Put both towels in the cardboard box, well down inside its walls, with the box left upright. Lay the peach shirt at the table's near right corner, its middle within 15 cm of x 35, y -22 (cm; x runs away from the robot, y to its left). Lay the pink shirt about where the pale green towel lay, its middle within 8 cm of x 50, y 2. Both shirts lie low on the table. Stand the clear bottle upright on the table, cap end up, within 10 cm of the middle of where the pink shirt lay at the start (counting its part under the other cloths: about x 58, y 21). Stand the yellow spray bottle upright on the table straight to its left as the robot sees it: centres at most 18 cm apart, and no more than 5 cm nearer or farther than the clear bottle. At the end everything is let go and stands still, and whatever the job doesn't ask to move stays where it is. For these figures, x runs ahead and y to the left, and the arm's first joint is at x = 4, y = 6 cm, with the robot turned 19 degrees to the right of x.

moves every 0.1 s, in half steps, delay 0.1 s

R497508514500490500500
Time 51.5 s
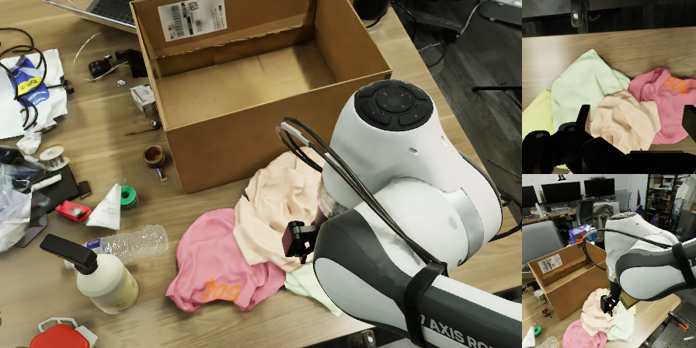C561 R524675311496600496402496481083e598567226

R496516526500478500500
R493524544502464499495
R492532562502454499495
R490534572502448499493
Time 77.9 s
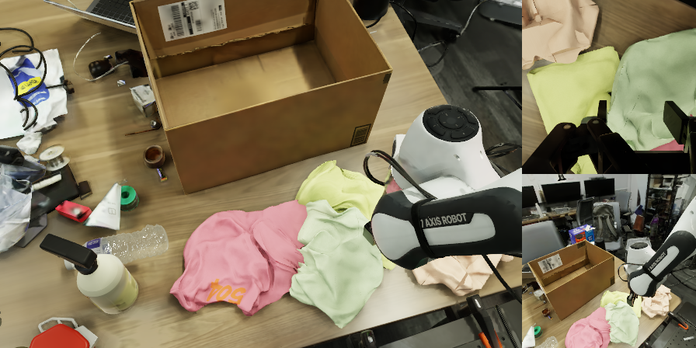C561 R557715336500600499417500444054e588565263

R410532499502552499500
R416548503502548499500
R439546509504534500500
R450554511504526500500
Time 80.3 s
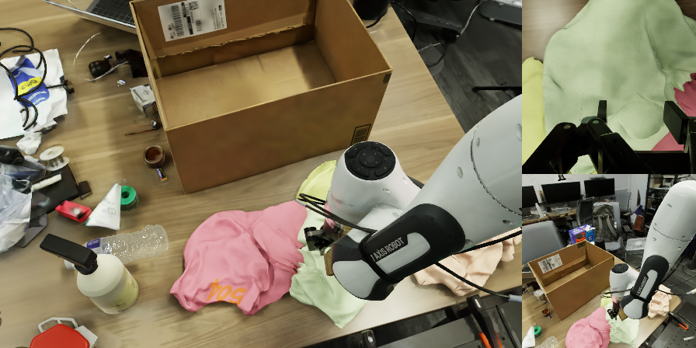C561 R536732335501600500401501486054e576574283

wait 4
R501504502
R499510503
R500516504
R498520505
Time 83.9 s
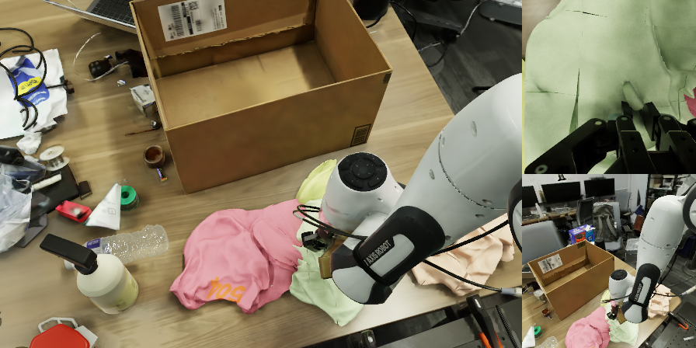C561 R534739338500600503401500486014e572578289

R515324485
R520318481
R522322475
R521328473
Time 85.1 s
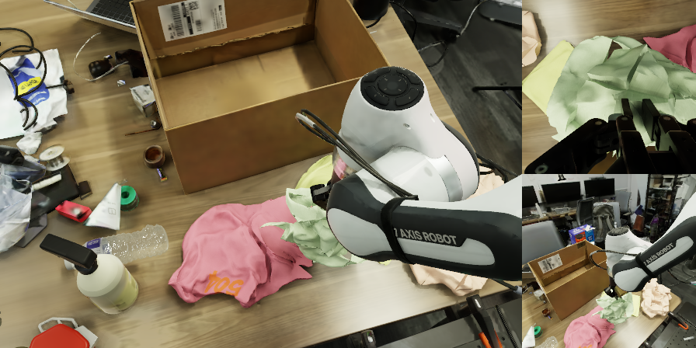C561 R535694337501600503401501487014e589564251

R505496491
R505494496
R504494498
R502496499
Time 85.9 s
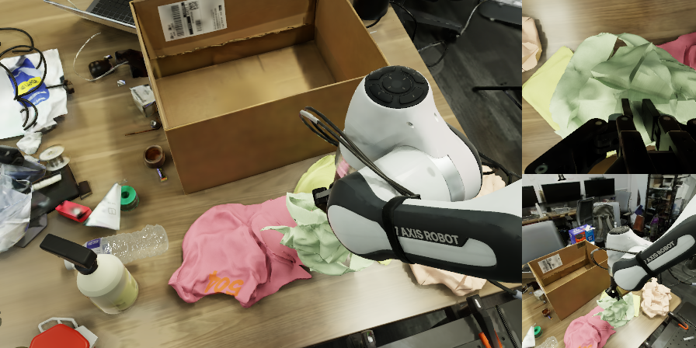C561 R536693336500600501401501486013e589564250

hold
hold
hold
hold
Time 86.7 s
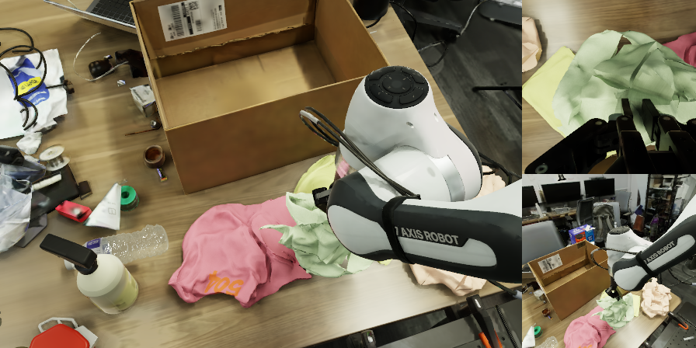C561 R536693336500600501401501486013e589564250

hold
hold
hold
hold
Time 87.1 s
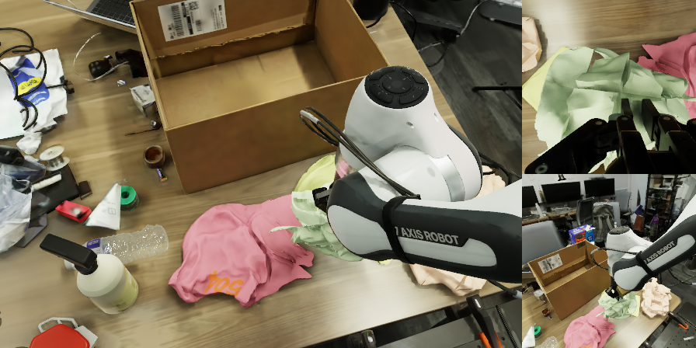C561 R536693336500600501401501486013e589564250

hold
hold
hold
hold
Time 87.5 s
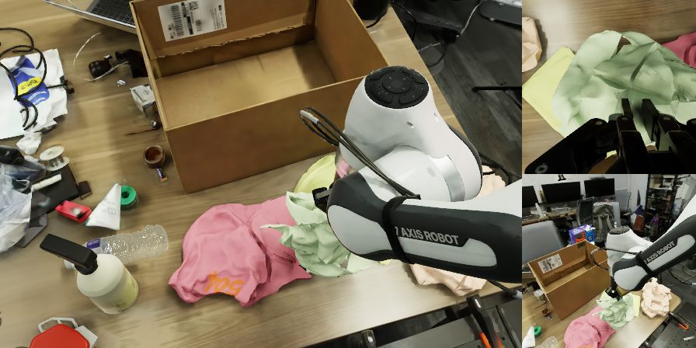C561 R536693336500600501401501486013e589564250

hold
hold
hold
hold
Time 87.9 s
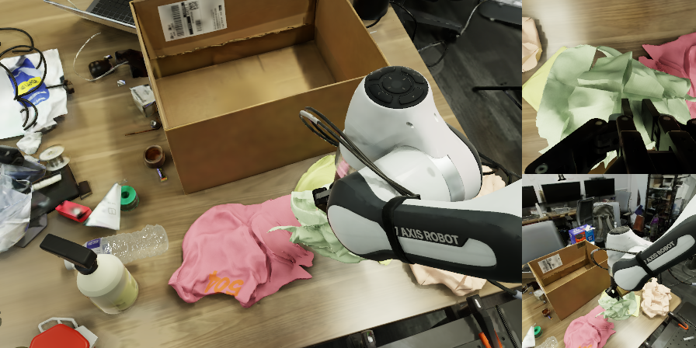C561 R536693336500600501401501486013e589564250

hold
hold
hold
hold
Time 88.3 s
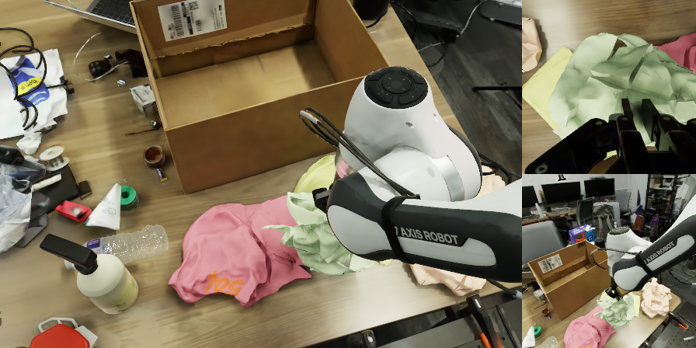C561 R536694336500600501401501486013e589564250

hold
hold
hold
hold
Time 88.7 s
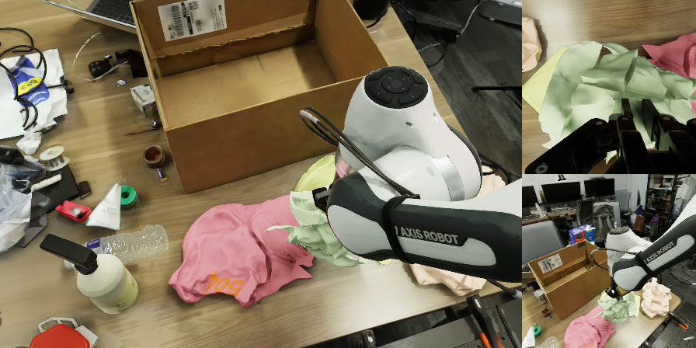C561 R536693336500600501401501486013e589564250

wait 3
R498468510504490498490
R493436520506478499490
R492392532507462497490
R495358535508450494490
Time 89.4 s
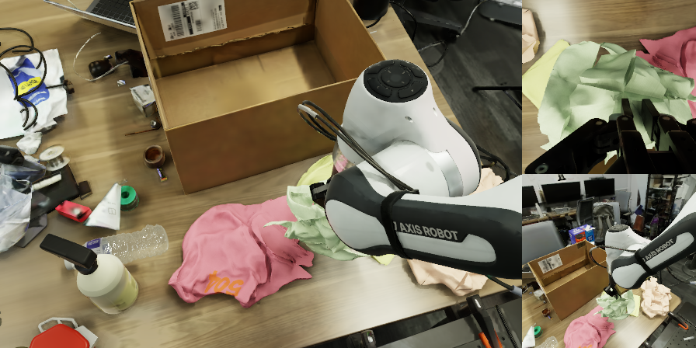C561 R534690338499600503402500482013e589564249

R499336538510444493490
R501330539510440493490
R498340542509440492490
R495352548509438490490
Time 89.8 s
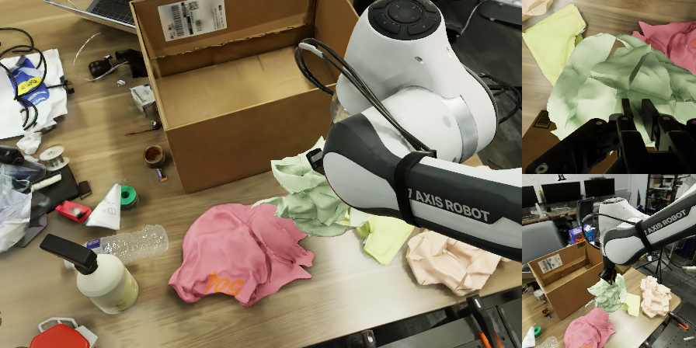C561 R530668345498600508409502458013e592564244

R486372558510438489490
R477388569509438490490
R471412575508442488490
R468430581506446489490
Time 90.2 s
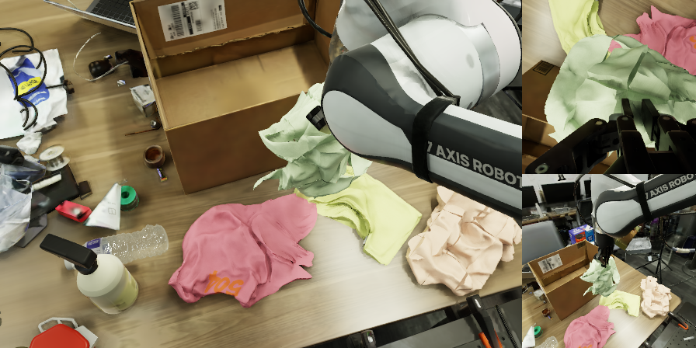C561 R527650352497599514423506437013e594564243

R463450586505450487490
R459462587503452488490
R457474588504454489490
R455480589504454489490
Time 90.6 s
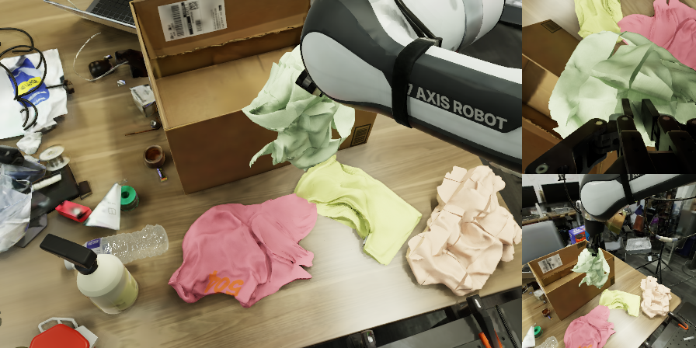C561 R520640365494598518442512419013e590564252

R454486591506456489490
R453490592506456489490
R451494593506458489490
R451498593506458489490
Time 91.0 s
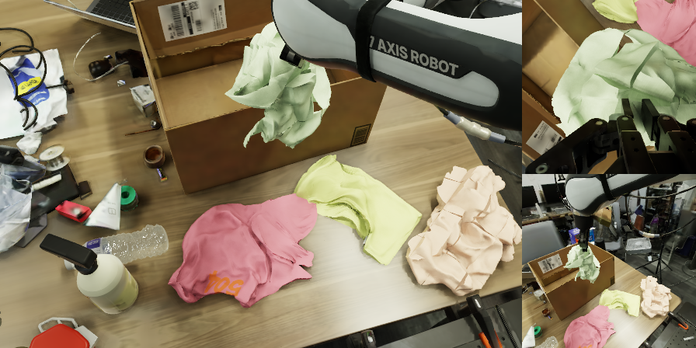C561 R512638377492598520460515410013e584566263

R451498593507460491490
R449498594507460491490
R449498594507460491490
R447498595507460491490
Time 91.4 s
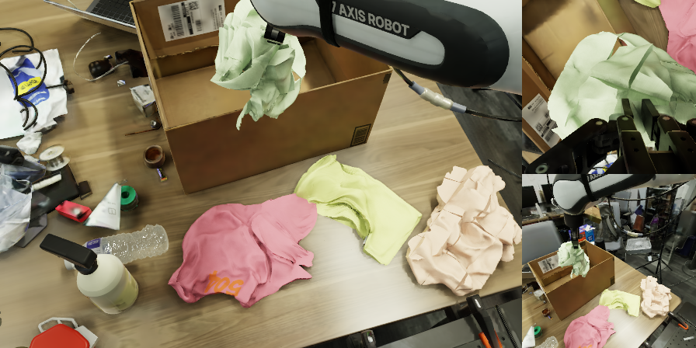C561 R504638389490597522477519405013e579570275

R447498595506460489490
R446498593506460489490
R446498593507460491490
R445498595507460491490
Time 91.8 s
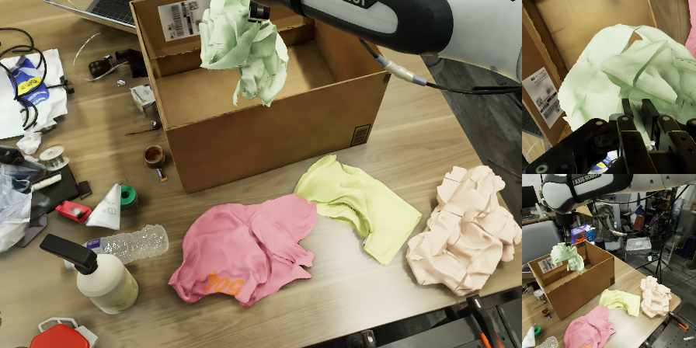C561 R496638401487596523495523403013e572577286

R445504595507460491490
R446508597507462491490
R448526592505464491490
R451540589505466491490
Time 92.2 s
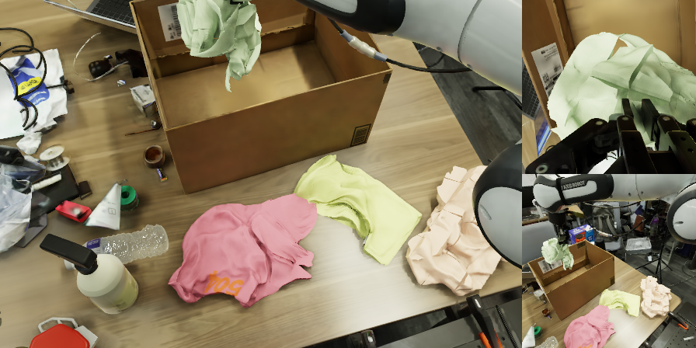C561 R488639412485596523513525404013e566588298

R461560576503472492490
R469574564501478493490
R480584545501484493490
R490588533501488493490
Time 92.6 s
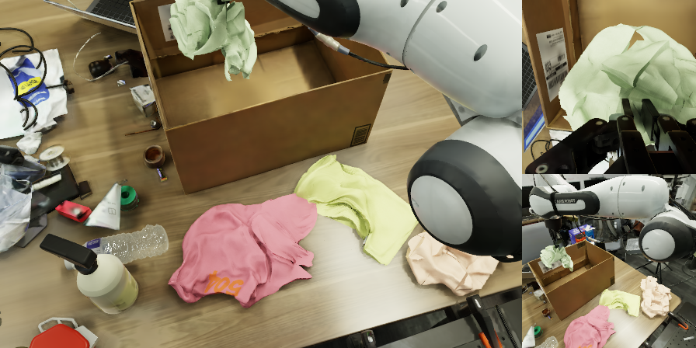C561 R482647420484596521524525406013e559602307

R498588520499492494490
R500584515502494495490
R503584512502496495490
R506588508499496494490
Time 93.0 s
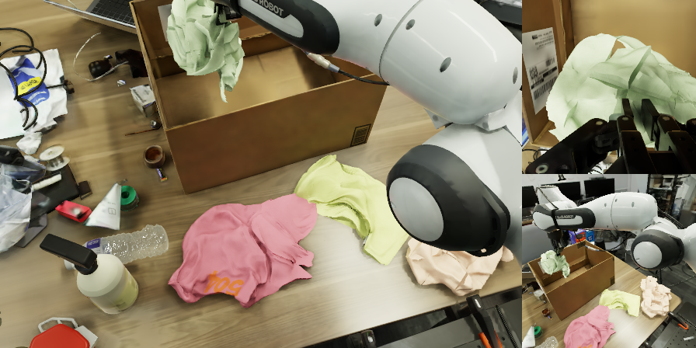C561 R480664423485597519527522406013e557611311

R511592504499496494490
R511594506499496494490
R514594507499496494490
R514594507499496494490
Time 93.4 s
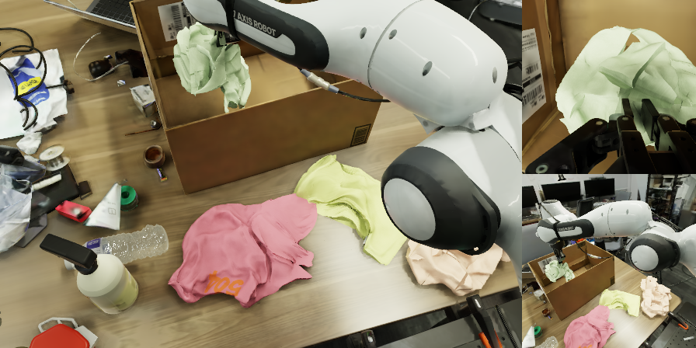C561 R479678423487598516528520406013e556614313

R515594509502496495490
R513594510502496495490
R514594507502496495490
R514594507502496495490
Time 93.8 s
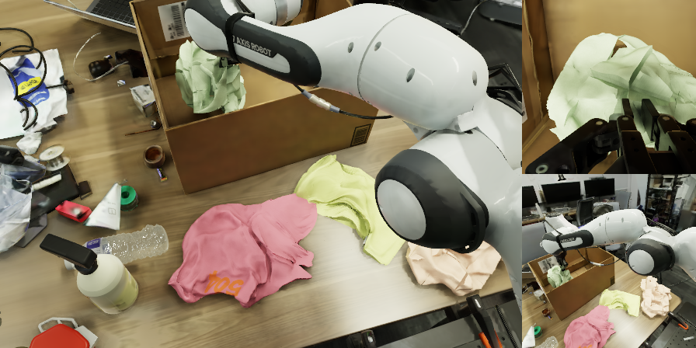C561 R479693423488598515528518406013e555618314

R512594508502498495490
R513594510505498496490
R514594512505498496490
R514592512505498496490
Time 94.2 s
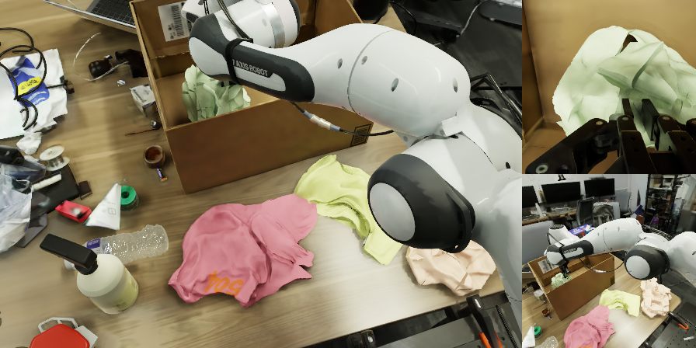C561 R479707423488598514529517406012e555624316

R515566509505498496490
R513558510505498496490
R511550510505498496490
R511546510505498496490
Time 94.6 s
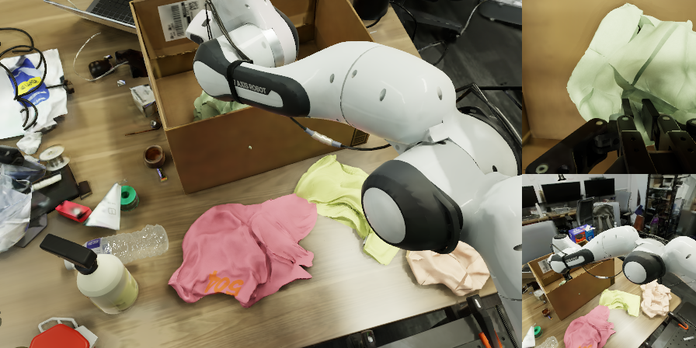C561 R480719422488598514529516406012e554629317

R512538512505498496490
R513536514505498496490
R511530515505498496490
R509526516507498497490
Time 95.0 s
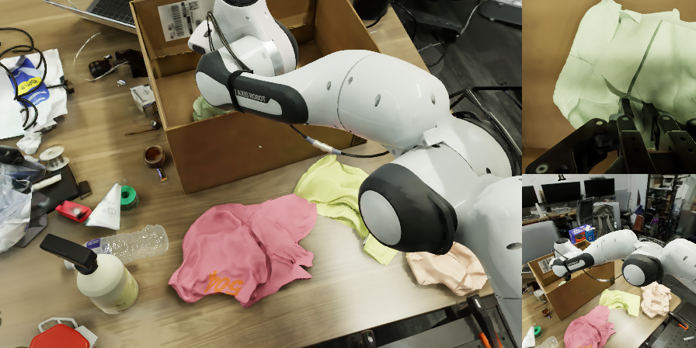C561 R480725422488598513529516405012e554631318

R509524516507498497490
R508526514505498496490
R509528511505498496490
R509530511505498496490
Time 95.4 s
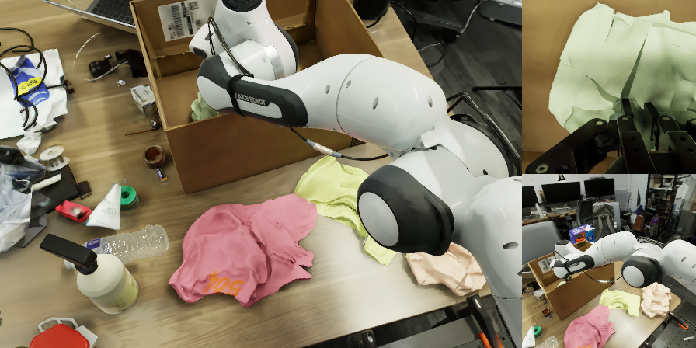C561 R480727422488598514528517406012e554633318

R508528509505496496490
R508522509505496496534
R508518509505496496534
R508514509505496496533
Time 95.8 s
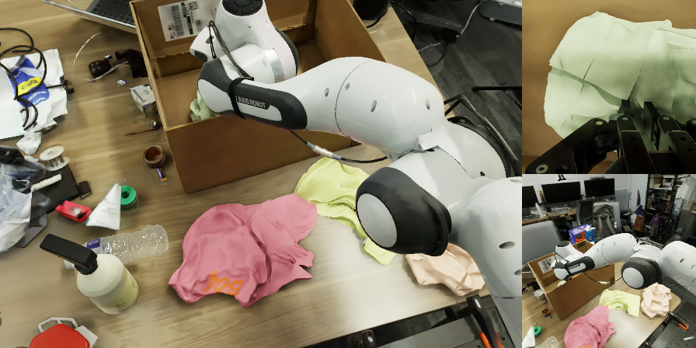C561 R480729422488598514528517406017e554635318

R507508512505496496524
R507504512505496496515
R505502511505498496506
R503502507
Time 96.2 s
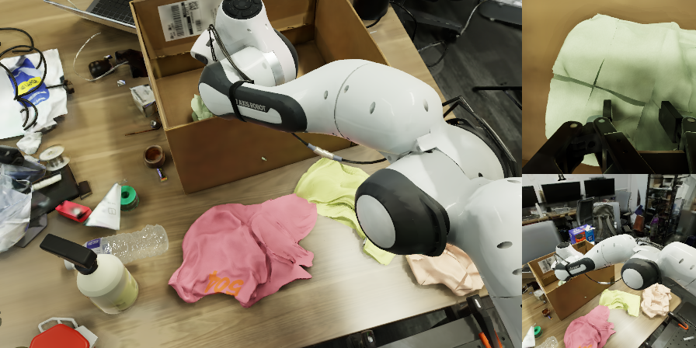C561 R481731423489598515529517406046e554636318

R502500504
hold
hold
hold
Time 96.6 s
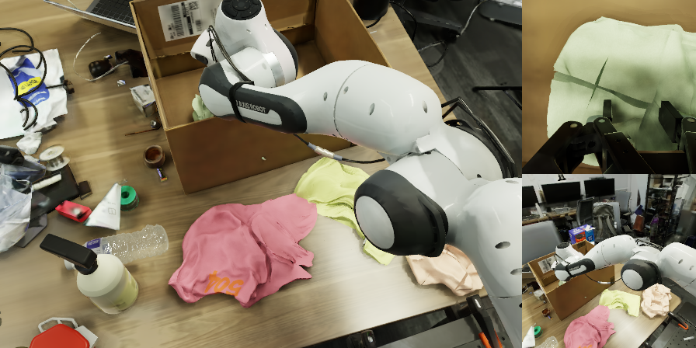C561 R481731424490598516530518406046e554636318

hold
hold
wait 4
R502468499
R502436499501500502500
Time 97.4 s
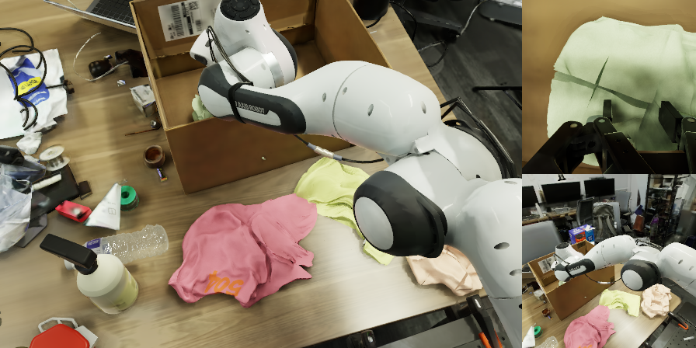C561 R481731424490598516530518406046e553636318

R503390497503500503500
R507354491
R511334480502500504507
R518330471499500503507
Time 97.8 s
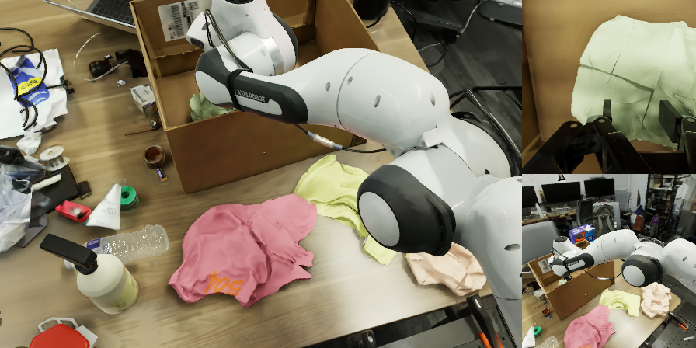C561 R479721427488597520530522407046e554631317

R525334461496502502507
R528338453494502501500
R538348442492506501500
R549356431490508502500
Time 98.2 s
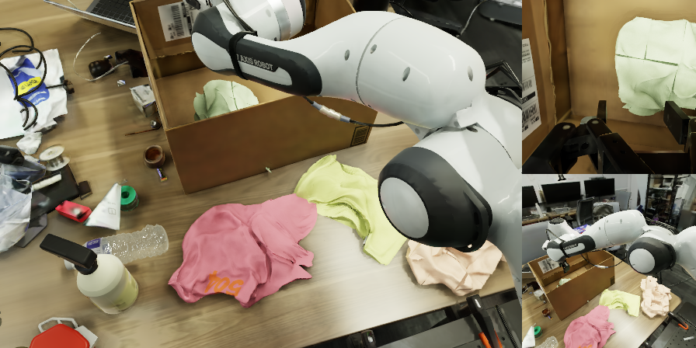C561 R480692428486596525529528409055e557614313

R565386418488512503500
R578414408486516502500
R587448397483518501500
R589470394483520501500
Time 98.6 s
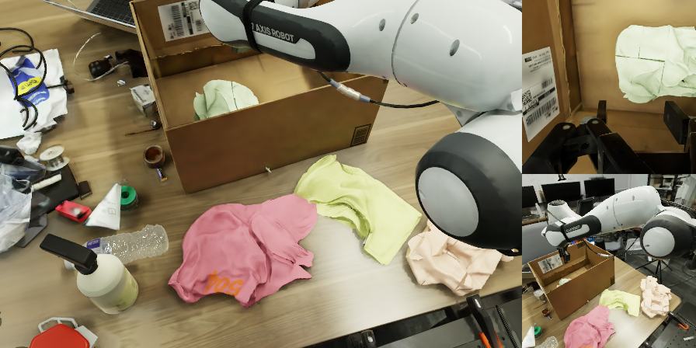C561 R487674424487596526523529407055e562600308

R589488392486522502500
R589496392486522502500
R588498395488522503500
R590498396488522503500
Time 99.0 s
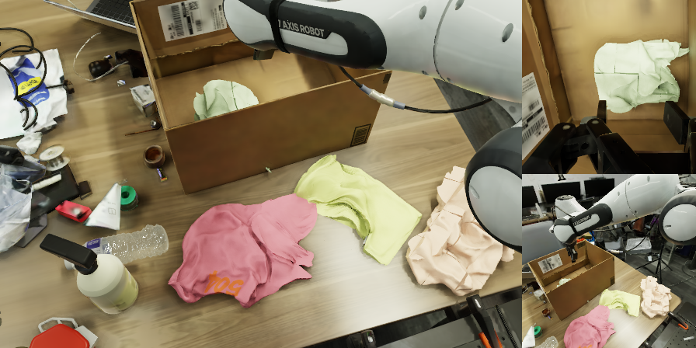C561 R498672415490597522514524404055e569588300

R589498399488524503500
R590496400488524503500
R588496401491524504500
R588496401491524504500
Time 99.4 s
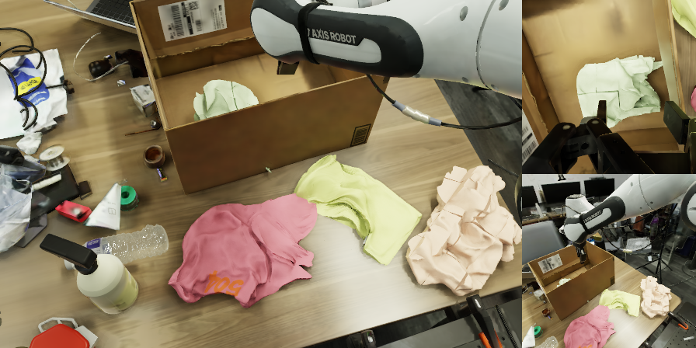C561 R510672405493598519503520402055e574580293

R586498402491524504500
R586500402491524504500
R583506404491524504500
R583512404493524503500
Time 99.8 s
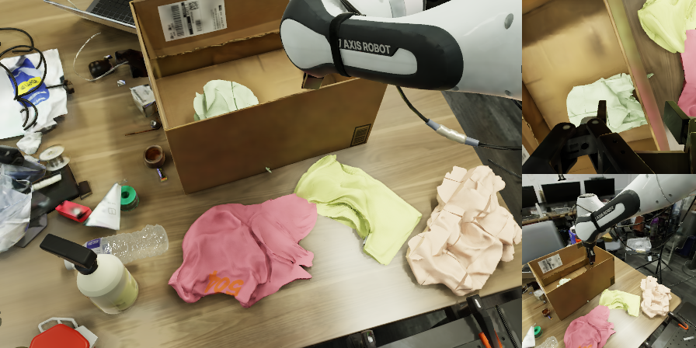C561 R521672398495598517493517402055e579574285

R580520407493526503500
R578526408493526503500
R573536412491526504500
R570544415491526504500
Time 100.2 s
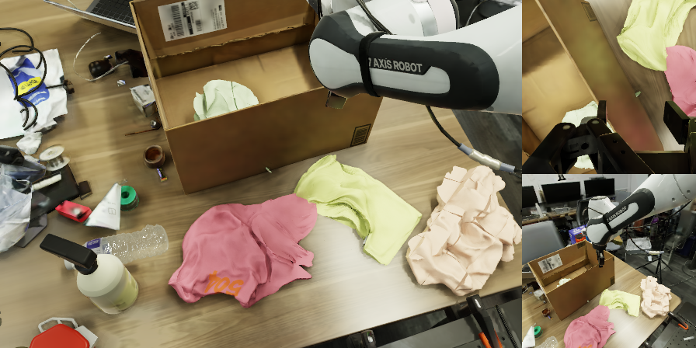C561 R533675388497599514480513403055e583570277

R562554421491528504500
R557560425493528503500
R549568431493526503500
R544572435493526503500
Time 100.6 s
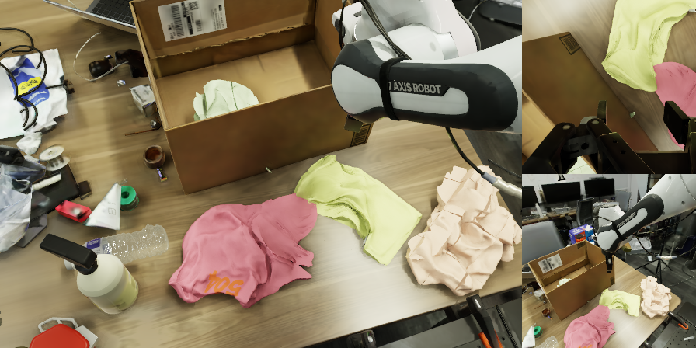C561 R543684380499599510468509406055e585568274

R538576442493524503500
R532580449493524503500
R526588458493522503500
R520594465493522503500
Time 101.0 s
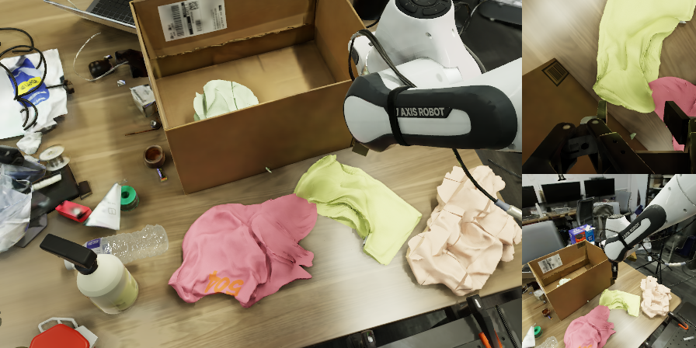C561 R549695375500600508457507410055e585569275

R517598469493522503500
R514598472493520503500
R515598474492520501500
R513596475492520501500
